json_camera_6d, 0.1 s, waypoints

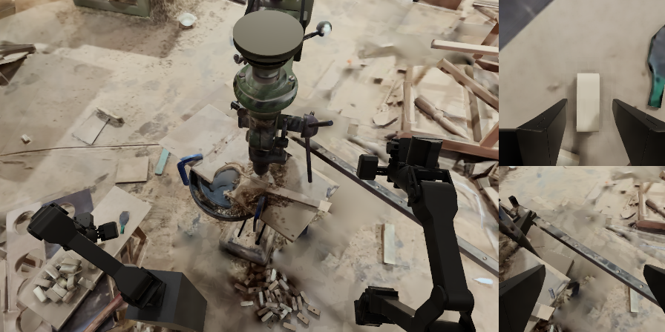R 369 -12 828, 5 -29 95, 100 7 -3, 86. L -588 268 1187, -12 16 98, 96 -24 15, 40. Camera 979, 1 -51 -86
{"right": {"position": [0.369, -0.012, 0.828], "rotation": [0.055, -0.953, -0.297, 0.997, 0.068, -0.034], "gripper": 0.086}, "left": {"position": [-0.588, 0.268, 1.187], "rotation": [-0.257, -0.958, 0.128, 0.959, -0.237, 0.155], "gripper": 0.040}}

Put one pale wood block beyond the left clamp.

{"right": {"position": [0.369, -0.012, 0.827], "rotation": [0.055, -0.953, -0.297, 0.997, 0.068, -0.034], "gripper": 0.086}, "left": {"position": [-0.588, 0.273, 1.196], "rotation": [-0.259, -0.958, 0.125, 0.958, -0.238, 0.158], "gripper": 0.035}}
